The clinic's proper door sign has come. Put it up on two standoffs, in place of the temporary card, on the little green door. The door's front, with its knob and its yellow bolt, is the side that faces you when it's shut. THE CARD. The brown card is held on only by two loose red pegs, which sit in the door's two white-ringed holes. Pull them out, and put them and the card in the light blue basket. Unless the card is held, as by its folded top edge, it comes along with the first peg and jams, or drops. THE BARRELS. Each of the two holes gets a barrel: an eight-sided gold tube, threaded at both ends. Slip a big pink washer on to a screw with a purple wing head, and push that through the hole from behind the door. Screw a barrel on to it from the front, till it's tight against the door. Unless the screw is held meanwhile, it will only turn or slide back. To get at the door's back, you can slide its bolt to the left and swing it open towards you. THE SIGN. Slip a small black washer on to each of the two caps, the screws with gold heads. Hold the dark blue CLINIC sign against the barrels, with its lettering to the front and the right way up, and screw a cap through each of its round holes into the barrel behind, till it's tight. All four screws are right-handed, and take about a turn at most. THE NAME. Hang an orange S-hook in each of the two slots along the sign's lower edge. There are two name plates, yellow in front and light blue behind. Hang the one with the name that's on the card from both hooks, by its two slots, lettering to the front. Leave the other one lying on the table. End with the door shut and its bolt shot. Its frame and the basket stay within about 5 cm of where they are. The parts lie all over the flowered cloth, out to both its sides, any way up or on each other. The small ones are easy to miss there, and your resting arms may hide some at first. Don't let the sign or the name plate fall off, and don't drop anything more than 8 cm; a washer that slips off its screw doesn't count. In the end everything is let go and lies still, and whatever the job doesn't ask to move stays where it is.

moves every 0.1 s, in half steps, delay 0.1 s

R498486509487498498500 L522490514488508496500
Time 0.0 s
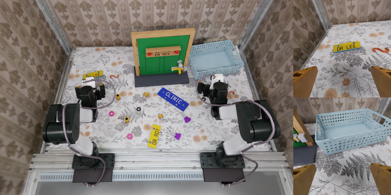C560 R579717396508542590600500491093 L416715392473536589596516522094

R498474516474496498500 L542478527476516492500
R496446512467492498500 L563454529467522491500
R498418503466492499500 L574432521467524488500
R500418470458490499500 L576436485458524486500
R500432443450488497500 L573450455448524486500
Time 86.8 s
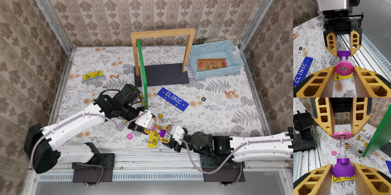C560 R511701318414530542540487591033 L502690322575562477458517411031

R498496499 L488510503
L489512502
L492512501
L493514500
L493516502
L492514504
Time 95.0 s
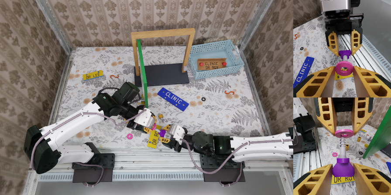C560 R510699318413529541539488591033 L502688323575562477459517411031

L504512495
L502512497
L501514496
L501516496
L501518496
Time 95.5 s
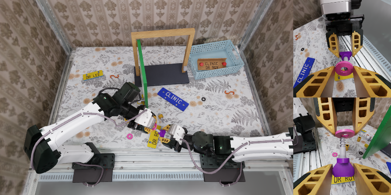C560 R510699318413529541539488591033 L502687322576562477459518411031

L502518494
L502520494
L499520494
L498522496
L498520496
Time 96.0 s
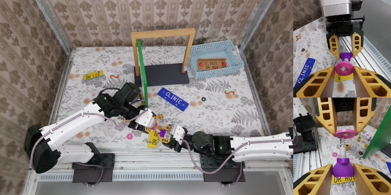C560 R510699318413529541539488591033 L503687322576561478459518411031

L498520496
L498520496
L498520496
L498516496
R498496499 L498510496
R498492499 L498506496
R497492500 L498504496
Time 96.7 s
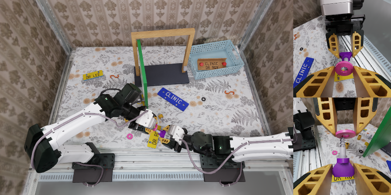C560 R511701318414531541539487591033 L503689322575562477459517411031

R499490502 L498504496
R499490502 L498504496
R497490500 L498504496
R499490502 L498504496
R497490500 L498504496
R497490500 L498502496
R497490500 L490500500
R497490500 L482498501
R497490500 L473494503
R497490500 L466492502
R499492502 L462490501
L461484499
R501504498 L469482495
R503510500 L481480488502504497490
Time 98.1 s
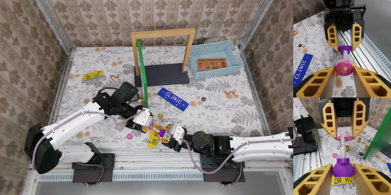C560 R510698318413527541539489591033 L499691324574564477459515410031

R506516499500500493490 L492480487504506495490
R504518501500500493490 L497482488504504495490
R506518499499500492490 L497484490502504494490
R506518499500500493490 L500488490502502494490
R506516499500500493490 L503490490502502494490
R503514500499500494490 L503486492504502495490
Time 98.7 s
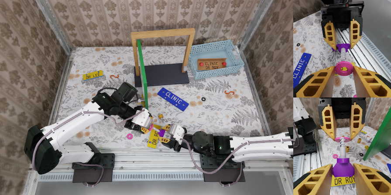C560 R510698318413527541539489591033 L498692323573564476458514410031

R503510502 L505482494505502494490
R503506502 L506480495503502492490
R502504501 L506478495504502491490
L508478493503502490490
L509478494503504490490
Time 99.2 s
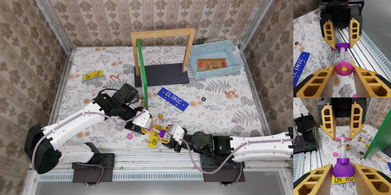C560 R510699318413529540538488592033 L498693323572566477459513410031

L509478494503504490490
L509478494504504488490
L509476494504504488490
L509476494504504488490
L509474494504504488490
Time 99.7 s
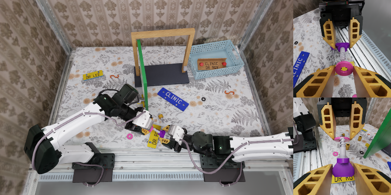C560 R510700318413530540538488592033 L498693323572566477459513410031

L509474494504504488490
L509474494504504488490
L509474494504504488490
L509474494504504488490
L509474494504504488490
L513472492504506488490
L514472491504506488490
L517470490504506488490
R499496502 L518466489502506487490
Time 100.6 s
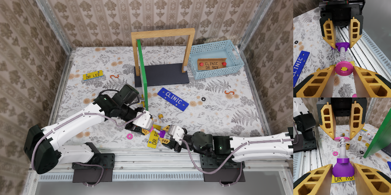C560 R510700318413530540538488592033 L499694323571567478460513410031

R499494502 L518464489502506487490
R499492502 L518464489501508486490
R497492500 L517462490502508484490
R499492502 L517462490502508484490
R499492502 L517462490502508484490
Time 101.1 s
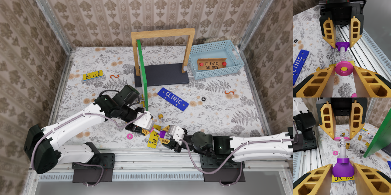C560 R510701317413530540538488592033 L499694323570568479460513409031

R499492502 L517462490502508484490
R497492500 L517462490502510484490
R499492502 L517462490502510484490
R499492502 L518464489502510484490
R499492502 L520464487502510484490
R499492502 L520466487502510484490
R498492503 L520468490502510484490
R498490503 L520466490500510483490
R499490502 L520466490500510483490
R499490502 L520466490500510483490
R499490502 L520466490500510483490
R499490502 L520466490500510483490
R499490502 L520466490500510483490
R499490502 L520466490500510483490
R499490502 L520466490500510483490
R499490502 L521468488500510483490
R498490503 L521468488500510483490
R498490503 L521468488500510483490
R499490502 L521468488500510483490
R499490502 L520468490500510483490
R499490502 L520468490500510483490
R499490502 L521468488500510483490
R499490502 L521468488500510483490
R499490502 L518468489500510483490
R499490502 L518468489500510483490
R499490502 L521468488500510483490
R499490502 L521468488500510483490
R499490502 L520470487500510483490
R499490502 L520474487500512483490
R499490502 L521476488500512483490
R497490500 L520478490500512483490
R497490500 L520482490500512483490
R499490502 L520482490500510483490
R498488503 L520484490500510483490
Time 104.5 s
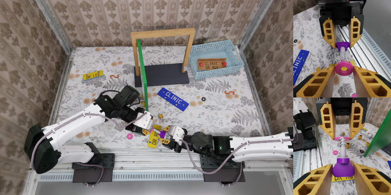C560 R511701317414531540538488592033 L499695323570568479460513409031

R498486503 L519484492500510483490
R496484502501502506490 L517484490499510484490
R495480504502502507490 L517484490501510486490
R495480504501502508490 L517482490501510486490
R495478504501502508490 L517482490501510486490
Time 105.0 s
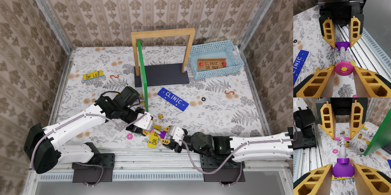C560 R511703317414532540538487592033 L499696323571567479460514409031

R495478504501502508490 L517480490499510484490
R495478504501502508490 L516480492499510484490
R495476504501502508490 L517478490501510486490
R495476504501502508490 L516478489500510487490
R495476504501502508490 L517478490500510487490
R495476504501502508490 L514478491500510487490
R495476504501502508490 L510472493500510487490
R495476504501502508490 L505466494500510487490
R495476504501502508490 L501460496500510487490
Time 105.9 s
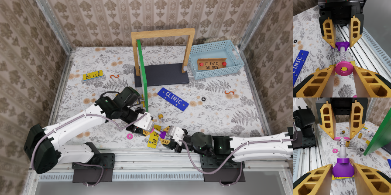C560 R511703317414533540538487592033 L499696323571567479460514410031

R493478502501502508490 L495454496498510486490
R495478504501502508490 L490450497500508487490
R496484502 L486448499500508490490
R497490500 L489458494499508492490
R499496502 L493464492500506493490
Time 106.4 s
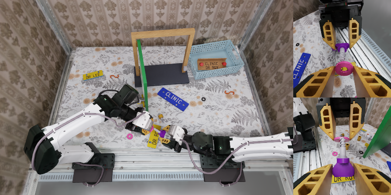C560 R510700318413528541539488591033 L499693323573565477458516411031

L496472492499504494490
L498474493
L498476496
L501478496
L502480494
L502480494
L505482494
L506484492
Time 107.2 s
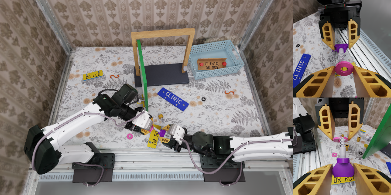C560 R510700318414528542540488591033 L499693323573564476457516411031

L506484492
L508484493499504494490
L509484492499504494490
L509484492500504493490
L510484493500504493490
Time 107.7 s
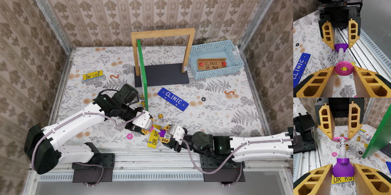C560 R510700318414529542540488591033 L499693323572565477458515411031

L512484491499504492490
L512484491499506492490
L514484491500506490490
R497498498 L513484492500506490490
R497498498 L513484492500506490490
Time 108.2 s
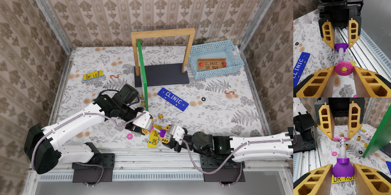C560 R510700318414529542540488591033 L499694323572566477458515410031

R497496498 L513482492500506490490
R498496499 L513482492500506490490
R498496499 L513482492500506490490
R498496499 L513482492500506490490
R497496498 L513482492500508490490
R497496498 L513482492500508490490
R498494499 L516478492500508490490
R498496499 L518474493500508490490
R497496498 L519470494500508490490
R497494498 L521466496498508489490
R497494498 L521466496500508487490
R497492498 L521464496500508487490
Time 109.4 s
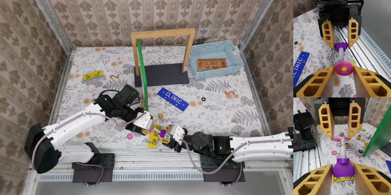C560 R511701318414530542540487591033 L499694323571567477458514410031

R496490499 L521462496500508487490
R496490499 L521462496500508487490
R496490499 L521462496500508487490
R497490498 L521462496501508486490
R497490498 L521462496501508486490
R495490496 L519462494501508486490
R496490499 L521462496501508486490
R496490499 L521464496501508486490
R496488499 L521466496501508486490
R495490496 L521468496501508486490
R495490496 L521466496501508486490
R496490499 L521468496501508486490
R496490499 L521468496501508486490
R496488499 L521466496501508486490
R495490496 L521466496501508486490
R495490496 L521466496501508486490
R496490499 L521468496501508486490
R496490499 L521468496501508486490
R496490499 L521468496501508486490
R497490498 L521468496501508486490
R495490496 L521468496501508486490
R497490498 L520468497501508486490
R496490499 L520468497501508486490
R496490499 L520468497501508486490
R496490499 L521468496501508486490
R497490498 L520468497501508486490
R495490496 L520468497501508486490
R495490496 L521468496501508486490
R496490499 L520468497501508486490
R496490499 L520468497501508486490
R496490499 L521470496501508486490
R497490498 L521474496501508486490
R497490498 L520478497501508486490
R496490499 L521480496501508486490
R496490499 L521484496501508486490
R496490499 L520488497501508486490
R495488496 L520490497501508486490
R494486498501498506490 L518490496501508486490
R494484498500498507490 L518488496500508487490
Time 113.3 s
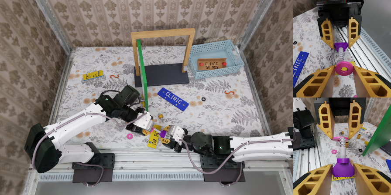C560 R511702318415532542539487591033 L499695323571567477458514410031

R494482498501498508490 L518486496501508488490
R492480497501498508490 L518484496501508488490
R492480497501498508490 L518484496501508488490
R493480500501498508490 L518484496501508488490
R493480500501498508490 L518484496501508488490
R494480498501498508490 L518484496501508488490
R492480497501498508490 L518484496501508488490
R492480497501498508490 L511476498501508488490
R494480498500498510490 L506468499501508488490
R493480500500498510490 L502462501501508488490
R493480500501498508490 L495454504501508488490
R492482497501498508490 L491448506500506490490
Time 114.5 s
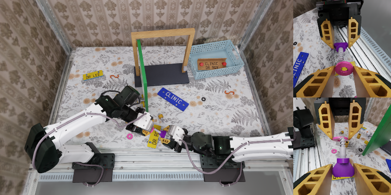C560 R511702318415532542539487591033 L499695323571566477457515411031

R495486496500498507490 L486446505499506492490
R497494498 L492458501500506493490
R500504497 L494470501499504494490
R502512497 L497478500
R503512500 L500480500
